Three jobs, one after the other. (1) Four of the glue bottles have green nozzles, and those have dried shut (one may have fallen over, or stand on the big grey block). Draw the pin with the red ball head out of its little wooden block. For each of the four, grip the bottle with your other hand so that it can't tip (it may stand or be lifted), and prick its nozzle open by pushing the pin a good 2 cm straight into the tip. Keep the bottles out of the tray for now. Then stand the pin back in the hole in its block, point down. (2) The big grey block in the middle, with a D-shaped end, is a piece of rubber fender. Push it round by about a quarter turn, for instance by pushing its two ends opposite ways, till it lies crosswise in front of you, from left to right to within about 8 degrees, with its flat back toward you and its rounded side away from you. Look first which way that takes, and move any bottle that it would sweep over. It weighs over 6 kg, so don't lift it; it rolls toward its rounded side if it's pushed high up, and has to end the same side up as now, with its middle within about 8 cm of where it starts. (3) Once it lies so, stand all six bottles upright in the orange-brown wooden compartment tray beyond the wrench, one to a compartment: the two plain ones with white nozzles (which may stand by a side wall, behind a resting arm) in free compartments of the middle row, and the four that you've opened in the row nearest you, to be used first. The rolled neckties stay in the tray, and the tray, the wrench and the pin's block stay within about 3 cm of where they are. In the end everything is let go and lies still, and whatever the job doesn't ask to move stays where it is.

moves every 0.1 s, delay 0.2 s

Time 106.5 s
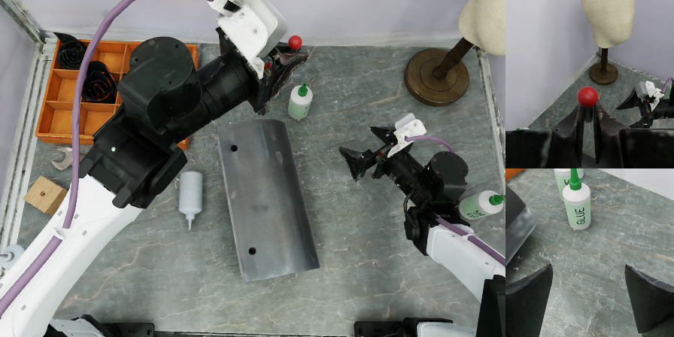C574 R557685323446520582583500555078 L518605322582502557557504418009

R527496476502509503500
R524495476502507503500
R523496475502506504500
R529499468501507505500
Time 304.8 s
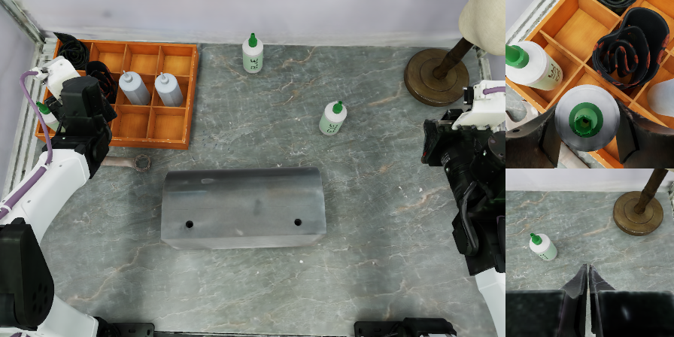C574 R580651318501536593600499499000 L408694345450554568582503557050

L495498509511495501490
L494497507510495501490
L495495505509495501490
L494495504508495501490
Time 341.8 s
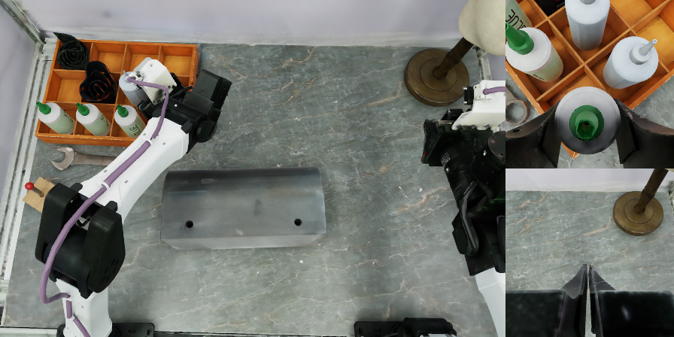C574 R580651318501536593600499499000 L452693343438554557567498574050

L490507499503497505490
L489505497502497506490
L488505496501497507490
L488505495501497507490
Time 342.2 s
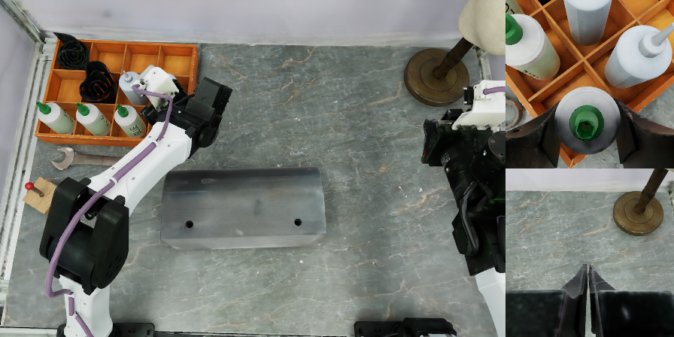C574 R580651318501536593600499499000 L452699344438554558567497574050

L488506494500497507490
L487505493500497507490
L488503495500497507490
L488500495501497507490
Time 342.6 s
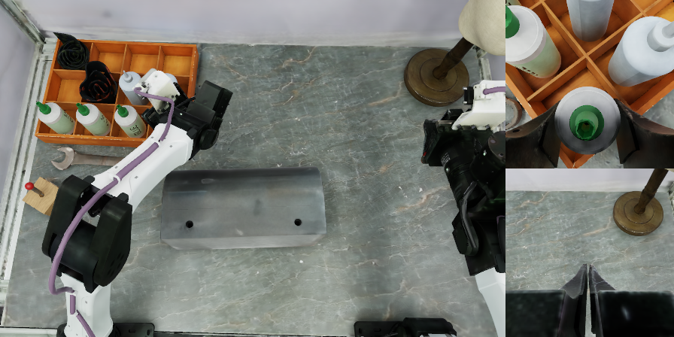C574 R580651318501536593600499499000 L451702343438554557567499574050

L488499496501497506490
L488499496501497506490
L489499496501497506490
L489499496501497506490
L489499496501498506490
L491499496501498505490
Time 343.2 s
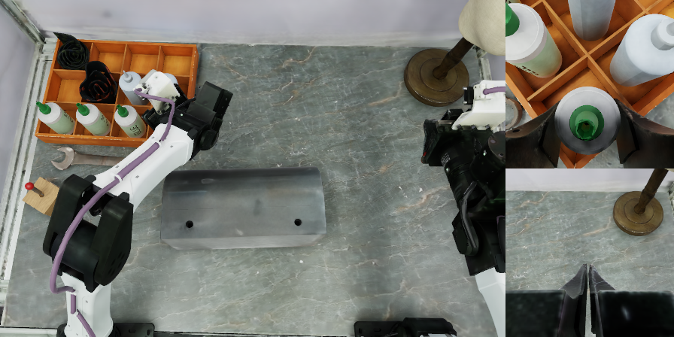C574 R580651318501536593600499499000 L451702343437553556566499575050

L494499497500499504490
L496500497
L498500498
L498500498
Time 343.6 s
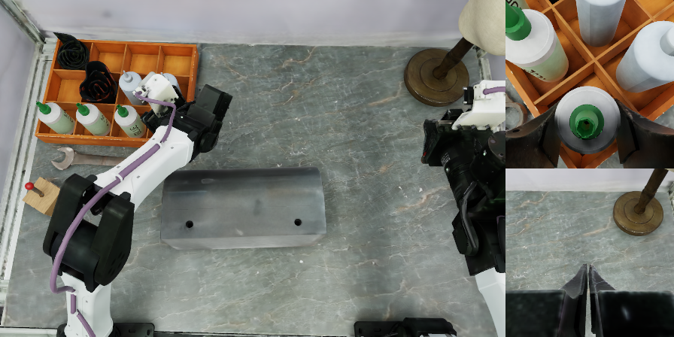C574 R580651318501536593600499499000 L449702342434550556565500576050

L499500498
L499500498
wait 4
R500500500500500500540 L499500499499500500514
R500500500500500500540 L499500499499500500512
R500501500500500500540 L500500499499500500511
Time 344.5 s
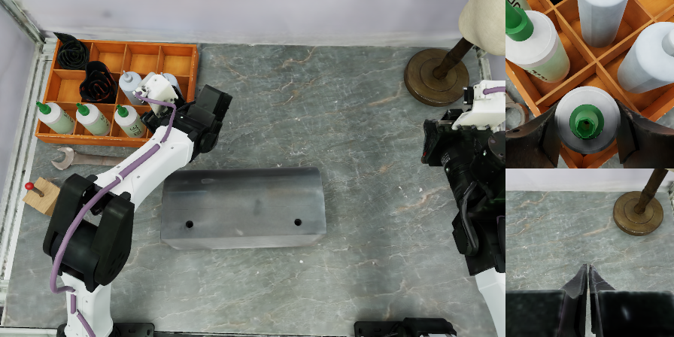C574 R580651318501536593600499499003 L449702342433549556565501576050

R500500500500500500540
R500500500500500500540 L502499502
R500500500500500500529 L502499503
R500500500500500500507 L502499503
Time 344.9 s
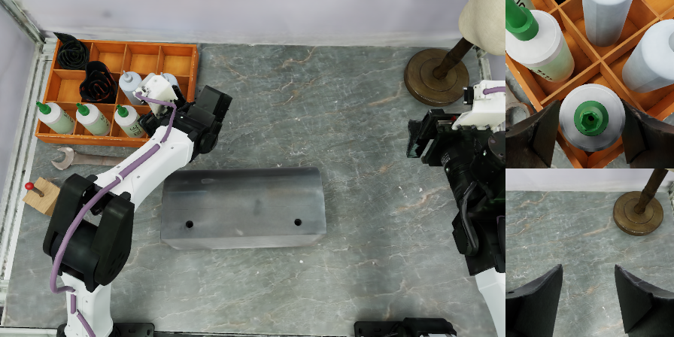C574 R580651318501536593600499499077 L448702341433550555565504576061

L503499503
L503499503
L503499503
L502499503
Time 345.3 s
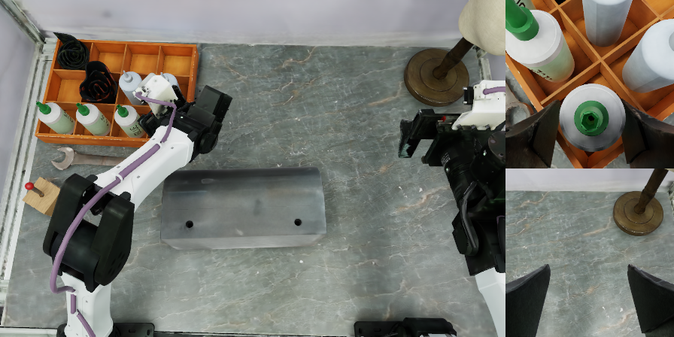C574 R580651318501536593600499499084 L448702341433550555565504576061

L504495501
L506491499
L508487497
L510484496
L512481495
L514479493
L514477492
L513476492
